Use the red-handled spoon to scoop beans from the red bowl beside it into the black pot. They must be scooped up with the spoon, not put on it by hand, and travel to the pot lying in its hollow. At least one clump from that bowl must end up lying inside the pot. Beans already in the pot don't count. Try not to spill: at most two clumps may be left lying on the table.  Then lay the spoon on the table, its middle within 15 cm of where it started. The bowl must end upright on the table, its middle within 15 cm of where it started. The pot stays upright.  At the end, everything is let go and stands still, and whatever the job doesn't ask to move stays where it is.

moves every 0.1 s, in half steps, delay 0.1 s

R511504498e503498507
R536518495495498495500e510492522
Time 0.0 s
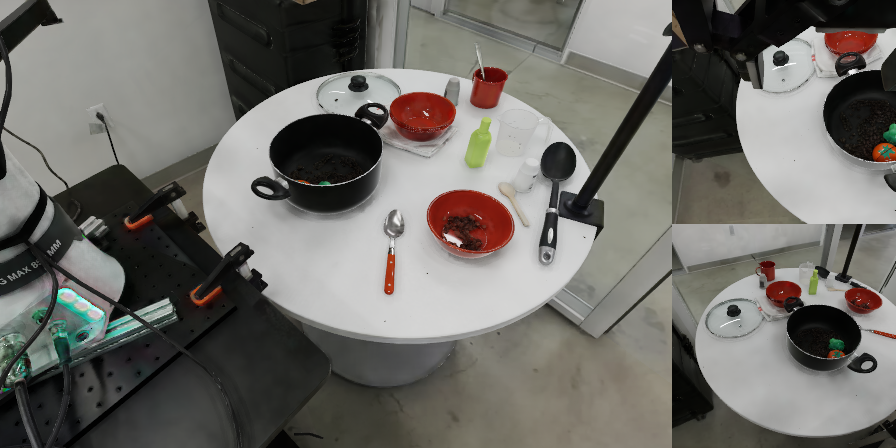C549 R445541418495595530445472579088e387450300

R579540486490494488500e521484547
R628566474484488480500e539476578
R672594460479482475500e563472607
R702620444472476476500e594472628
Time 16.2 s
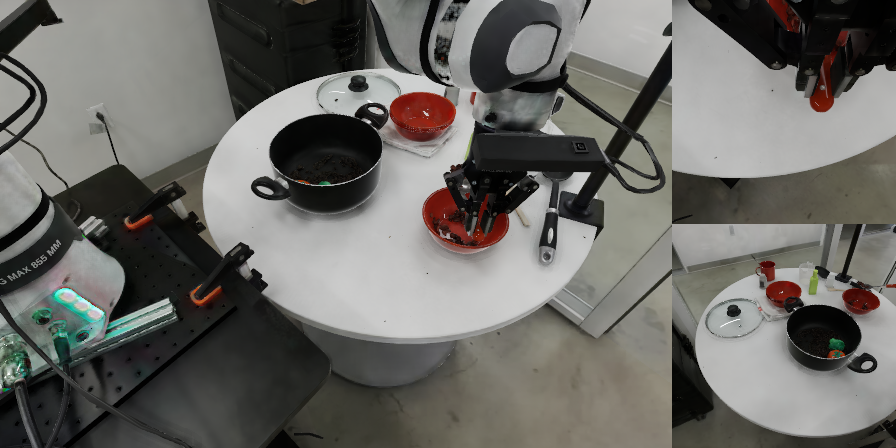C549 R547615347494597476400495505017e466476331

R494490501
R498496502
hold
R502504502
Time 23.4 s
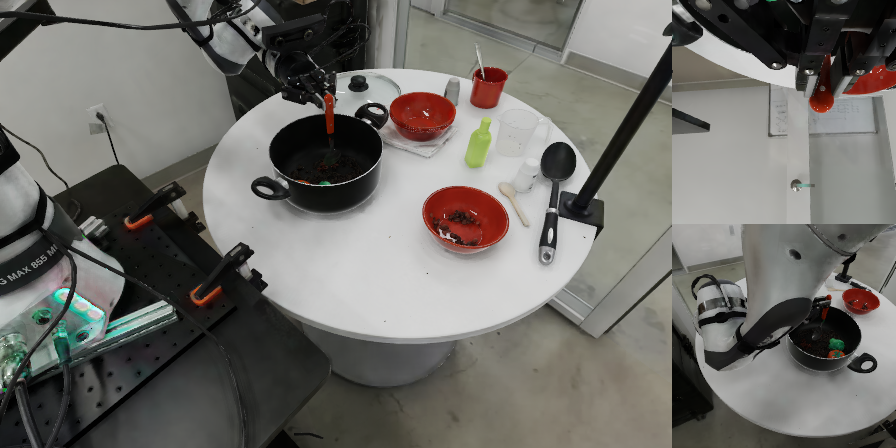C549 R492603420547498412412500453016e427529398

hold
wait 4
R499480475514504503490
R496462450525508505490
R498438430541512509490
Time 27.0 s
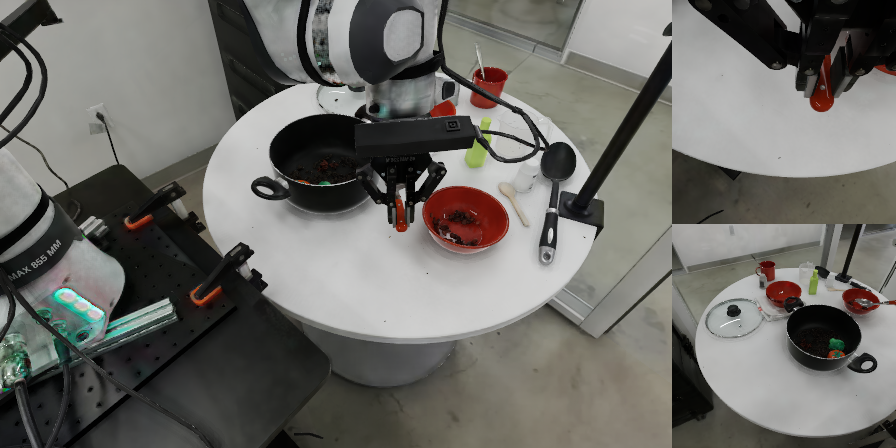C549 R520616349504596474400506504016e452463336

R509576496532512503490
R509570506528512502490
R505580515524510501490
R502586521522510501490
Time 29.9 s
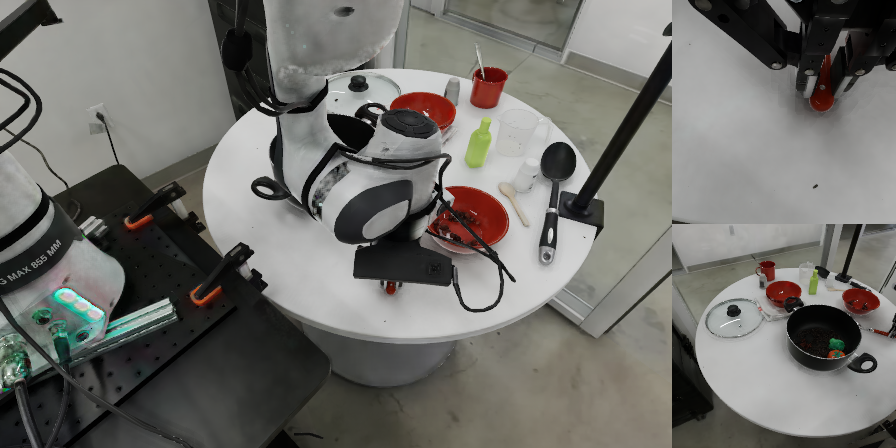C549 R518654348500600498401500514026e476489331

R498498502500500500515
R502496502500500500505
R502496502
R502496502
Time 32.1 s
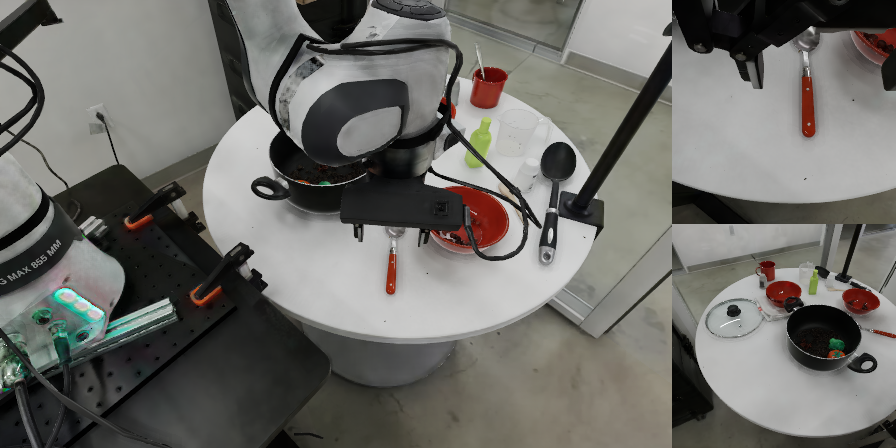C549 R515621346501600499401501515089e455464322

R494498491
R498498491
R499496494
R500496498
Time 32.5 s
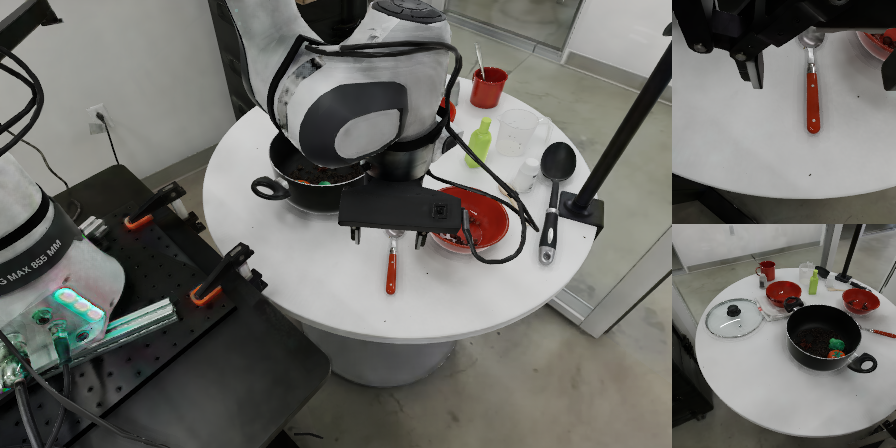C549 R514622345500600499401500514089e455463321

hold
hold
hold
hold
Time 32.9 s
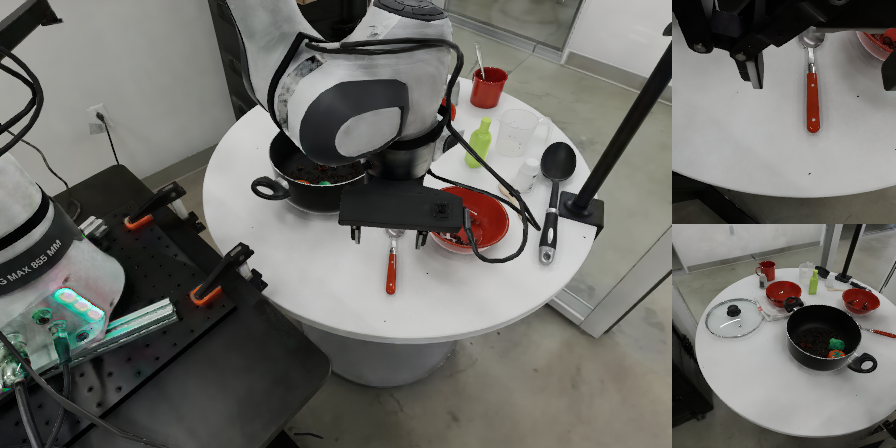C549 R514621345500600498401500514089e455463321

hold
hold
hold
hold
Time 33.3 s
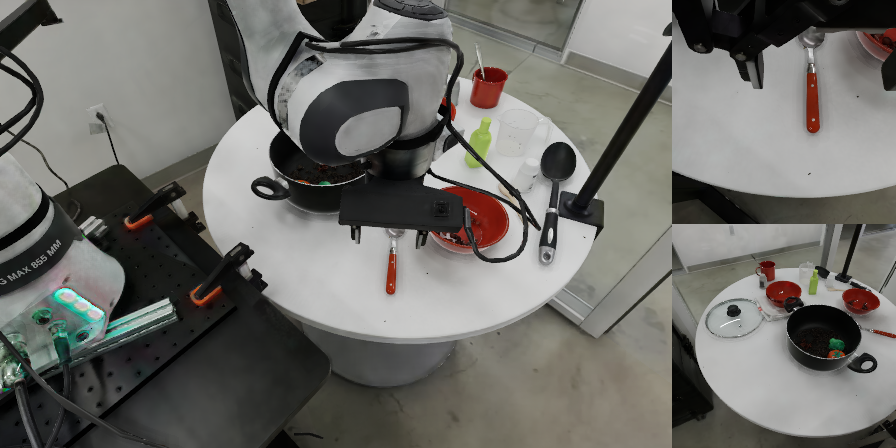C549 R514621345500600498401500514089e454463321

hold
hold
hold
hold
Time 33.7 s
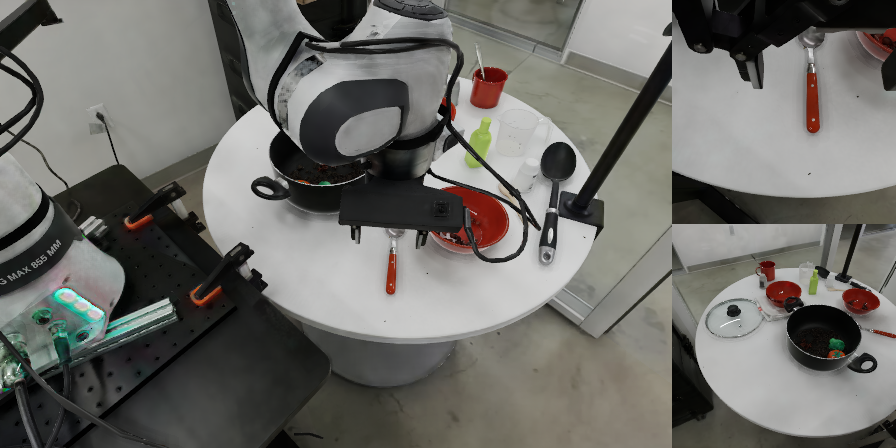C549 R514621345500600498401500514089e454463321

hold
hold
hold
hold
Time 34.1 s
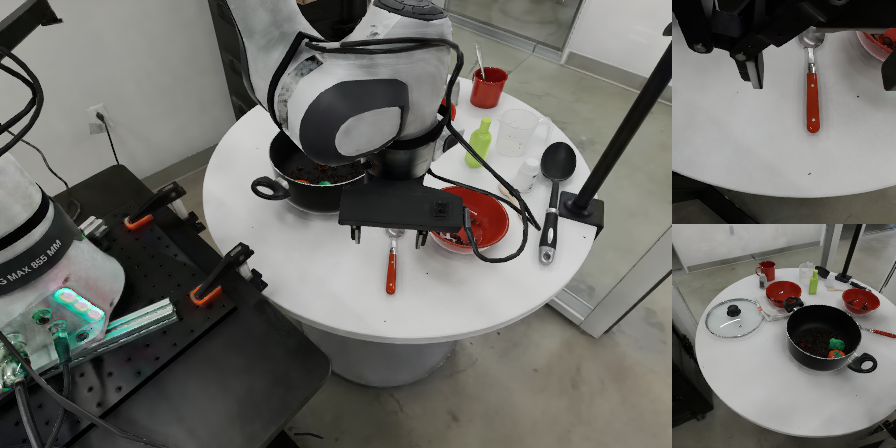C549 R514621345500600498401500514089e454463321

done
